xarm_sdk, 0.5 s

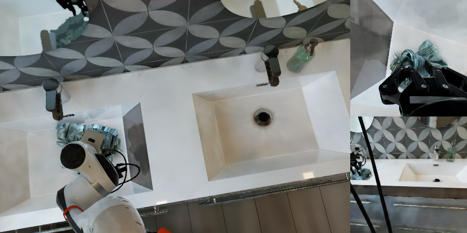R 424 376 105, 8 5 -100, -52 85 0, 37. Camera 294 74 1375, 25 3 -97, 12 -99 0
arm.set_servo_cartesian([424.2, 375.7, 105.4, -179.8, 5.4, -148.7])
arm.set_gripper_position(361)

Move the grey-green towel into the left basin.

arm.set_servo_cartesian([418.1, 373.6, 175.6, -179.8, 4.7, -148.6])
arm.set_gripper_position(848)
